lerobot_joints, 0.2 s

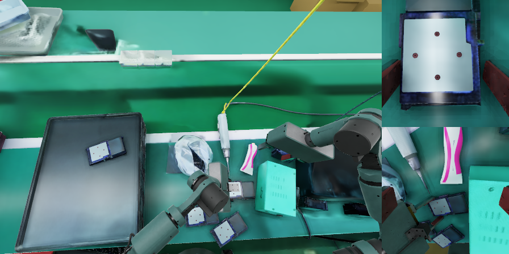R joints 165 -101 68 49 33 -109 -125, 566 -225 172, 8 25 -96, -36 -89 -26, 82. L joints -130 -124 133 -39 -28 67 45, 470 -101 15, -2 -50 -87, -100 4 0, 65. Camera 396 74 759, 42 -5 -91, -5 -100 4
{"right_j1.pos": 164.5, "right_j2.pos": -100.5, "right_j3.pos": 67.8, "right_j4.pos": 48.9, "right_j5.pos": 33.1, "right_j6.pos": -109.4, "right_j7.pos": -125.3, "right_grip.pos": 95, "left_j1.pos": -129.9, "left_j2.pos": -123.8, "left_j3.pos": 133.1, "left_j4.pos": -38.9, "left_j5.pos": -27.8, "left_j6.pos": 66.6, "left_j7.pos": 45.0, "left_grip.pos": 76}

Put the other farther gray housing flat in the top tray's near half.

{"right_j1.pos": 164.5, "right_j2.pos": -100.5, "right_j3.pos": 67.8, "right_j4.pos": 48.9, "right_j5.pos": 33.1, "right_j6.pos": -109.4, "right_j7.pos": -125.3, "right_grip.pos": 96, "left_j1.pos": -129.9, "left_j2.pos": -123.6, "left_j3.pos": 133.1, "left_j4.pos": -40.9, "left_j5.pos": -27.7, "left_j6.pos": 68.3, "left_j7.pos": 44.1, "left_grip.pos": 29}
